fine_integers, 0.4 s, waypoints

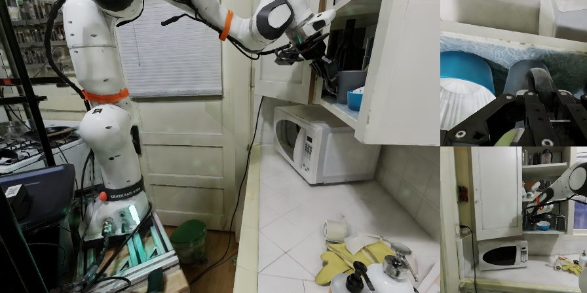R 654 -226 428, 53 -28 -80, 47 88 0, 15. Camera -9 -688 500, 44 82 -36, 88 -48 -3
65430,-22622,42813,6138,24355,-2006,1514

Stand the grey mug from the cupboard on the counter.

56566,-19497,44444,6150,24353,-2022,0
